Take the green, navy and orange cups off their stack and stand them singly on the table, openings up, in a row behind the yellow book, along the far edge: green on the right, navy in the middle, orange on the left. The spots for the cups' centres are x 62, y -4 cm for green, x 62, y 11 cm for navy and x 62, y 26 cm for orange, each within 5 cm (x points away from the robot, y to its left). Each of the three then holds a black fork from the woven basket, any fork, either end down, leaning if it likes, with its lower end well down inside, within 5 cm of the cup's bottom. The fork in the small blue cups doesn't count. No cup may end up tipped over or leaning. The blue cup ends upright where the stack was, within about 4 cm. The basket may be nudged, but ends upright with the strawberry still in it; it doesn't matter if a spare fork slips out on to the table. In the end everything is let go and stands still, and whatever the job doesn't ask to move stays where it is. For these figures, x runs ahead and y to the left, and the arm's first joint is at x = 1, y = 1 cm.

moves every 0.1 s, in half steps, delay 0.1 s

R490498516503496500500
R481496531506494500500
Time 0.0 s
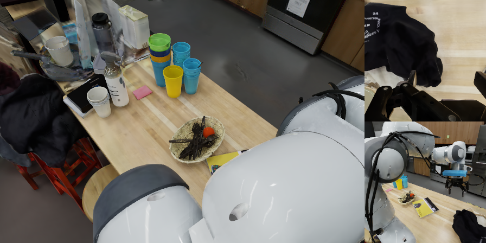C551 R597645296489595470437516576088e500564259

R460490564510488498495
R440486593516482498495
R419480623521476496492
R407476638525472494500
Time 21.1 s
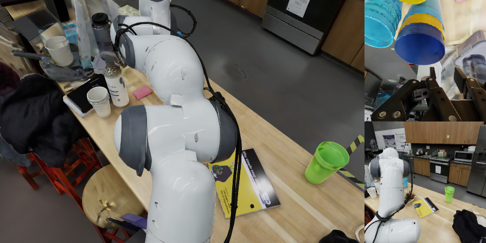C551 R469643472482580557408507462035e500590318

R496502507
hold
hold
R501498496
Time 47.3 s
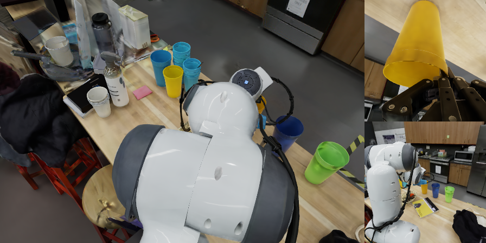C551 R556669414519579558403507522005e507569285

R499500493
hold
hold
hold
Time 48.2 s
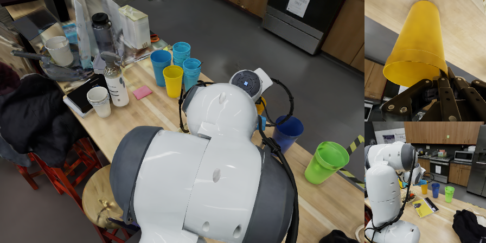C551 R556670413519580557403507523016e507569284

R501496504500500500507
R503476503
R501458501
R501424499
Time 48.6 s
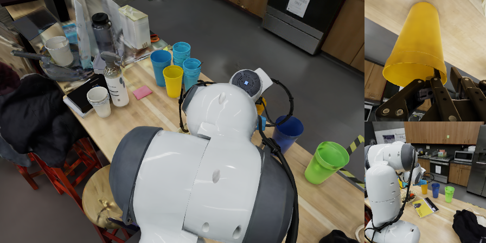C551 R556668413519580557403507522023e506568283

R500398494
R487372479496490493500
R474354466491482489500
R454392447483462478500
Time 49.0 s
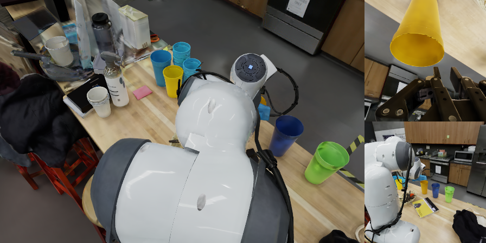C551 R554652411517581557402508518023e502566275

R440432433476448471500
R431482427471438464500
R428516424470436462500
R430534426470434462500
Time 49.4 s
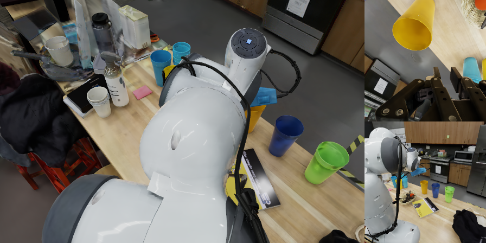C551 R544643402513585551403523488023e495564263

R434536427470432462500
R437534430471432461500
R441532431471432461500
R443530433471432461500
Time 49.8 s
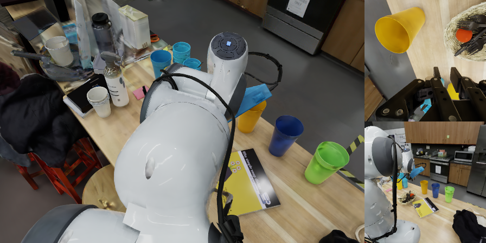C551 R532649392513590541419533451023e492564256

R443530436471432461500
R444530440471432461500
R444532440471432461500
R444532443473430462500
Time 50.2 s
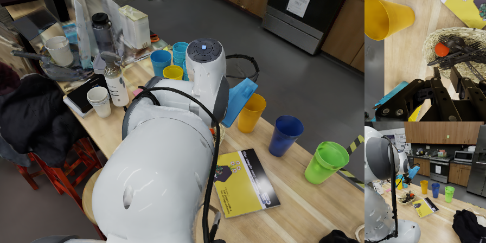C551 R523654383516594531449535422023e489564251

R444534445474430461500
R447534448474430461500
R449534450474430461500
R449532450474430461500
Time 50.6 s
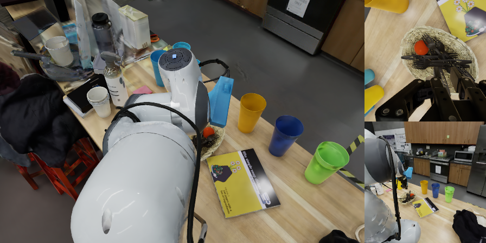C551 R514660374523595523486527405023e488565246

R450532451474430461500
R450532454474430461500
R451532455474430461500
R451534458476432462500
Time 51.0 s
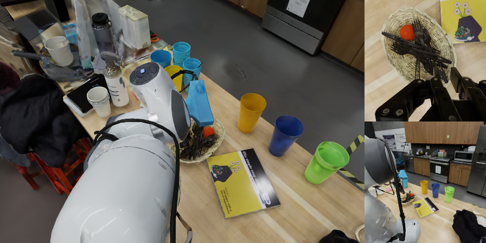C551 R506666366532593518524510404023e487565243

R453536459474432464500
R459542465478440468500
R463548472481446471500
R476546485490462479500
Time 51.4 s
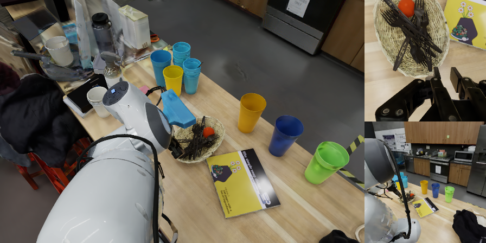C551 R500673360541590516553491416023e487566241

R484544496496474487500
R489530509500484494500
R490520516503490497500
R489510520504492499500
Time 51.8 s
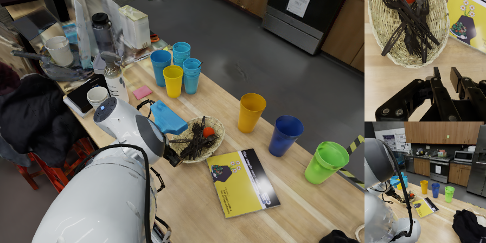C551 R499678356545588516559484421023e487566242

R488506521506492500500
R488504521506494500500
R489504523507494501500
R490504518506496500500
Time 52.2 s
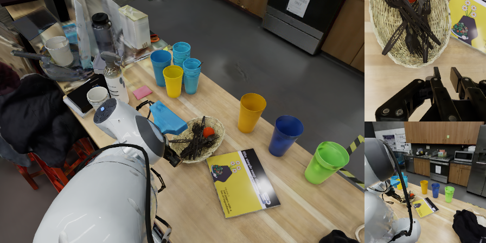C551 R498678357545588517561485422023e487566243

R493504513
R496502507
hold
hold
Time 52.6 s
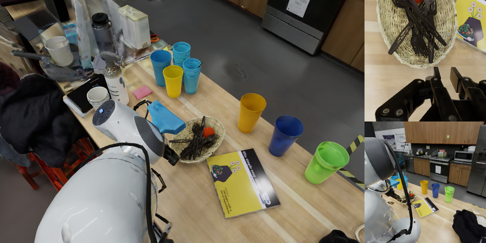C551 R497679359544587519562486423023e487565244

hold
hold
hold
hold
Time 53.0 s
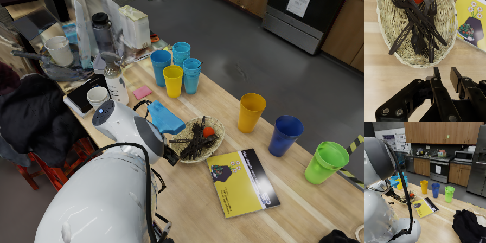C551 R497679359544587520561486422023e487565244

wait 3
R514510511
R524518524
R540534545
R549548562
R542558558
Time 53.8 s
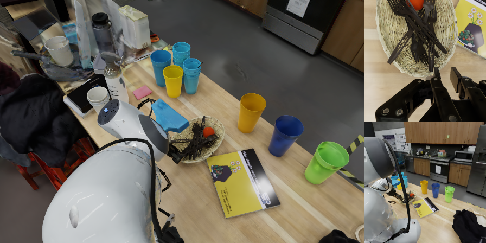C551 R503681363546586520561486422023e487565250

R532564548
R517556531
R506546520
R502530513
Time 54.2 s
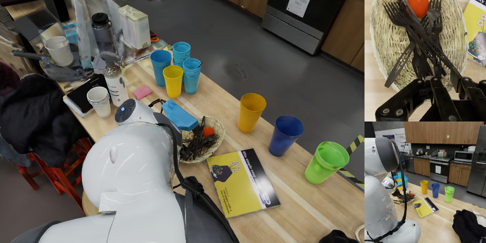C551 R508689369545587519561485422023e489564261

R497520509
R497518503
R497514500
R499510501
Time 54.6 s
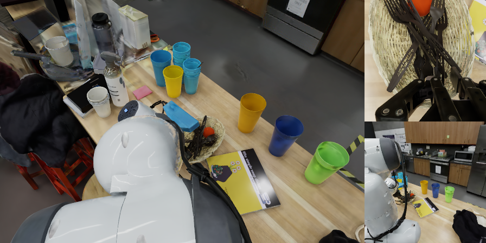C551 R508691369545587519561485422023e490564265

R499506501
R497504503
R497504503
R497504503501500501477
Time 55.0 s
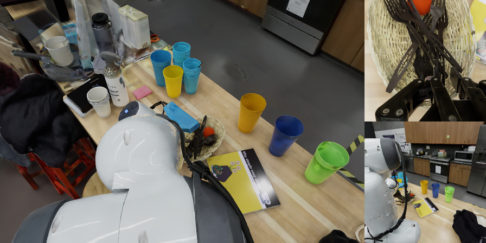C551 R508692370545587519561485422023e491564265

R499504501501502501477
R500504500500502500481
R500502500500500500490
R500494497494500506490
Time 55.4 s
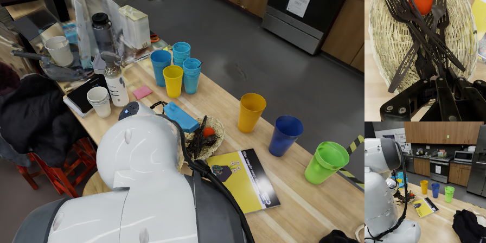C551 R508692370545587519561486422011e491564266

R499484496490500513490
R494466494482500524490
R493448490475500531490
R479436476472498534490
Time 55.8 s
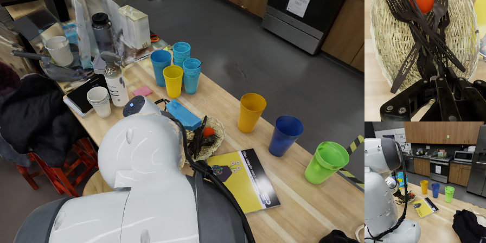C551 R508690371537592514561487422011e491564265

R459430462471496536490
R447418462472504540490
R443406470472514543490
R453392491475528546490
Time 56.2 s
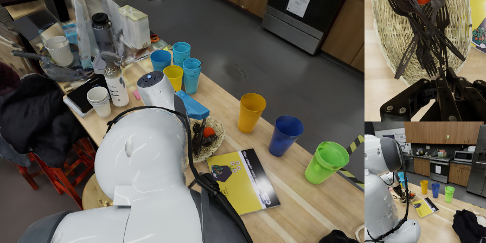C551 R503680368521598500559488421011e492564261

R462384510478538548490
R468394519481538545490
R472406523481534543490
R473434519483524534490
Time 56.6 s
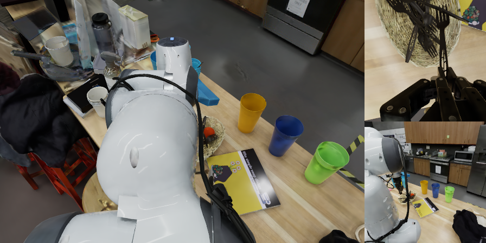C551 R501664370500600491544491411011e494564261

R475454514485518527490
R476476507489512520490
R476486502492506514490
R479490496494502511490
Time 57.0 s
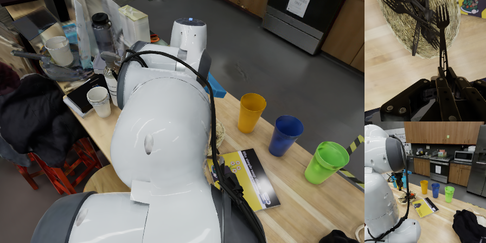C551 R500659372492599487538491408011e495564265

R479490493494502511490
R480488492496500510490
R480488492496500510490
R484490493497500509490
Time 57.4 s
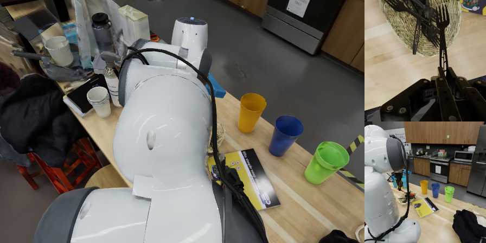C551 R499659372490598486537490408011e495564266

R490494496
R494498497
R496500499
hold
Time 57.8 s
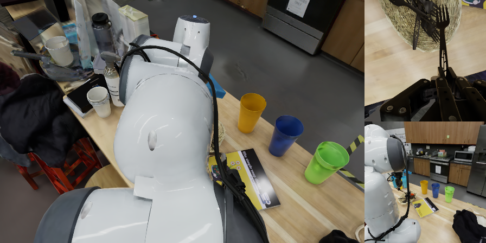C551 R498658372487598485537490408011e495564266

hold
hold
hold
hold
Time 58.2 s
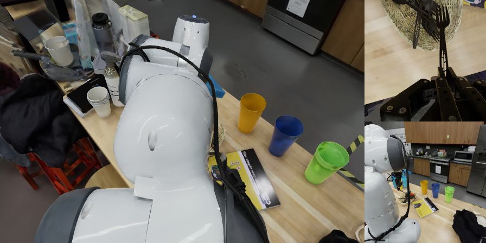C551 R498658372487598485538491408011e496564266

R516492501501506501490
R531482502501514504490
R561462509504528510490
R585444513507538513490
R616426516509552517490
R635414517510562521490
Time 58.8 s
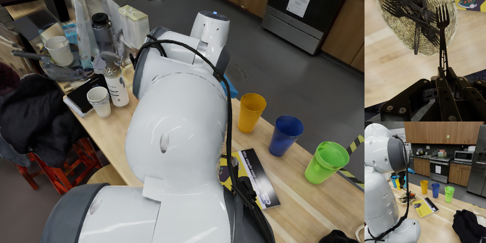C551 R508652374479597490524495403011e498564265

R644410518512568523490
R649410520510570524490
R649416522510570524490
R650422529507570524490
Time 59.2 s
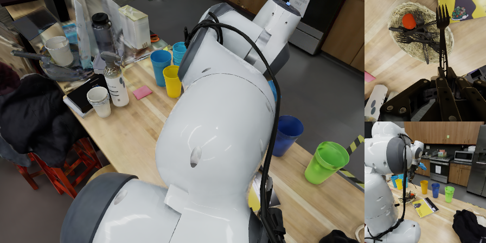C551 R531639376466594507490504401011e501564265

R655430534506570525490
R657438536506570525490
R663444539506568525490
R667450538505568527490
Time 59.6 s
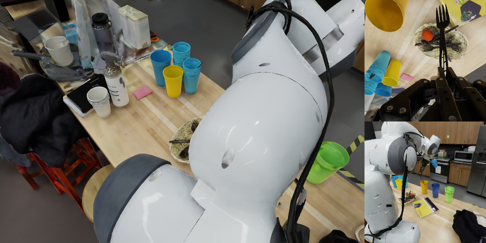C551 R555628379459587527456507410010e507565269

R670456538505566527490
R674464539505566527490
R646514534502554521490
R616560527500542517490
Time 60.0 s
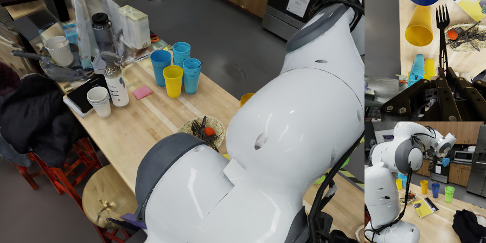C551 R579621383460580545430505429010e514568276

R571604519497528511490
R543624517496518507490
R521634510497512503490
R511634503500506500490
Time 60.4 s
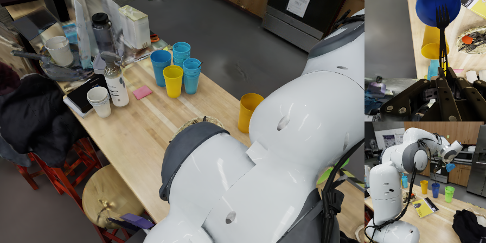C551 R588637385460578547423499436010e519571281

R507634499
R504634496
R504628496
R506622494
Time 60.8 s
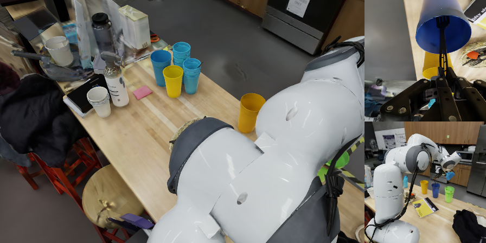C551 R588656385460578548423499436010e522573285

R506598494
R506574494
R504544496
R504522496
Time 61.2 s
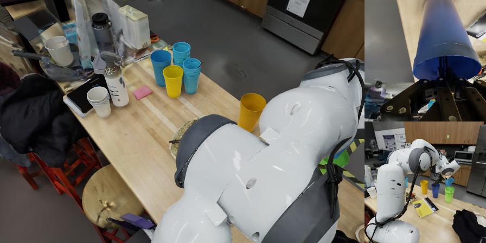C551 R589669385460578547423499436010e524574288

R504510496
R504506496
R503506497
R501504496
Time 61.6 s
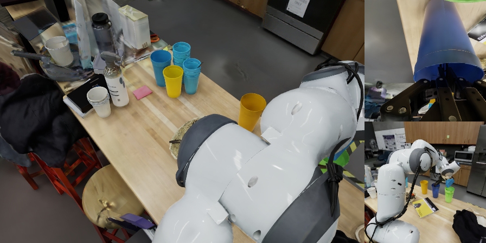C551 R589670385461578548422500437010e524575288

R499502496
R497500494
R497500497
R497500497
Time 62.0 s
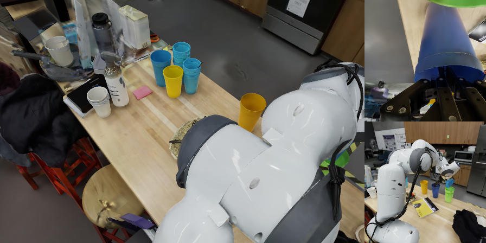C551 R589670385461578549422500438010e524574288

hold
hold
hold
hold
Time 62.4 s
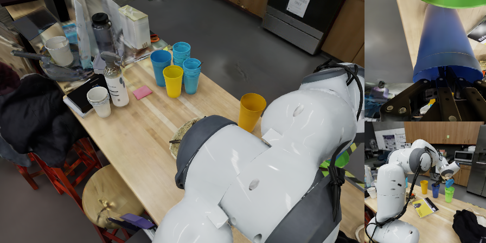C551 R589670384462578549422500438010e524574288

hold
R500500500497500500514
R500500500497500500513
R500500500497500500513
hold
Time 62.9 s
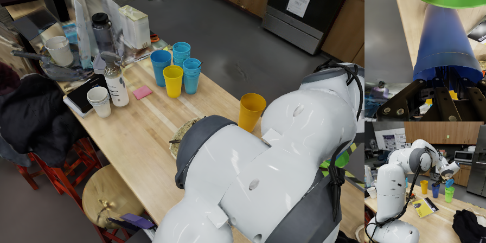C551 R589670384461578549422500438024e524574287

R501480499
R503462497
R503428494
R504398493
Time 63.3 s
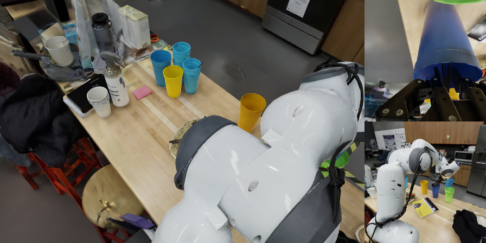C551 R589667384462578549422501438024e523573286

R490364485494502500500
R477344478491504497500
R427396465482508493500
R379454460473514490500
